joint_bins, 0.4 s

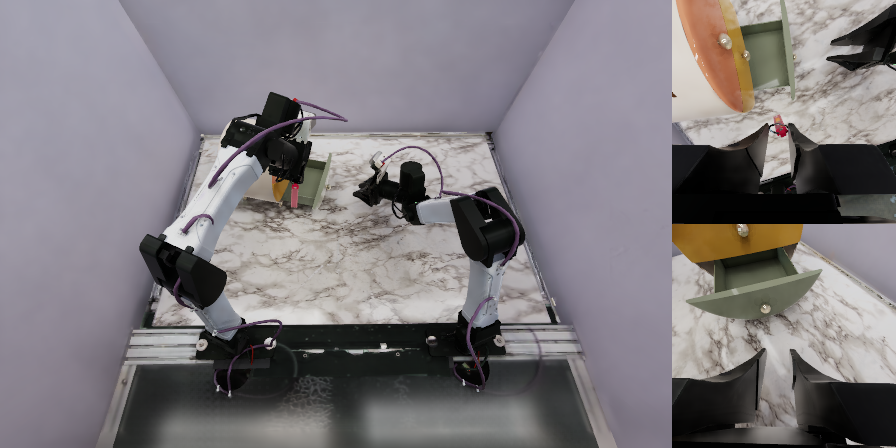R joints 19 118 60 41 -39 -9, 453 -40 81, 51 83 -23, 85 -52 -3, 35. L joints -25 99 107 -63 -1 -3, 370 139 256, 54 -21 -82, -36 -93 1, 30. Camera -113 44 852, 49 -1 -87, -1 -100 0

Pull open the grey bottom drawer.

128 128 129 126 127 126 99 133 169 179 123 136 139 43
